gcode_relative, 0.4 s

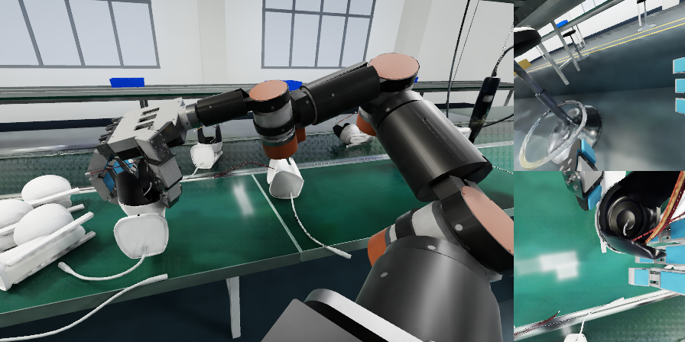R 512 -234 96, 3 -28 -96, -98 -17 2, 66, tips -99 -50 145, -124 -147 145, -88 -152 141, -53 -153 133. L 458 447 -450, 87 31 -38, 31 -95 -7, 144, tips -105 36 147, -157 204 127, -127 221 126, -95 235 127. Base. Head -51 25. Camera 100 -37 334, 57 -71 -41, -78 -63 1

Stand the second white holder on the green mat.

T1 G91 G1 X5.0 Y2.3 Z-12.1 A0.0 B0.0 C0.0 S62.9
T2 G91 G1 X0.0 Y0.0 Z0.0 A0.0 B0.0 C0.0 S143.7
